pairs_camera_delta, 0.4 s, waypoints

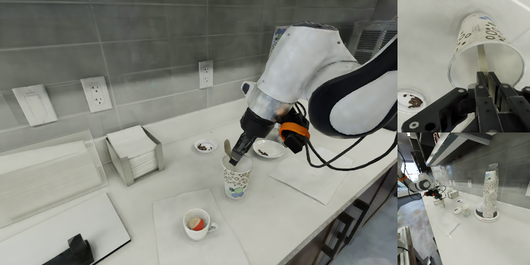R 100 75 533, -27 74 62, -52 43 -74, 10. Camera 447, -3 -88 -48

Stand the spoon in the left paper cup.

position x=+0 y=+8 z=+5 rotation rx=-0.2 ry=+0.2 rz=+0.2 grip=-10
